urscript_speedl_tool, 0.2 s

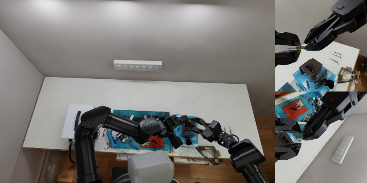R 311 1036 314, -53 59 62, 68 -14 72, 26. L 285 1041 331, 75 57 34, -48 82 -30, 8. Camera 1353, -1 90 45, 100 1 0

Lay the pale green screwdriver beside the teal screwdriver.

speedl(in_tool([-0.005, 0.004, 0.018, 0.00, 0.00, 0.00]), a=5) # right
rq_move(184) # right
speedl(in_tool([0.000, 0.000, 0.000, 0.00, 0.00, 0.00]), a=5) # left
rq_move(255) # left
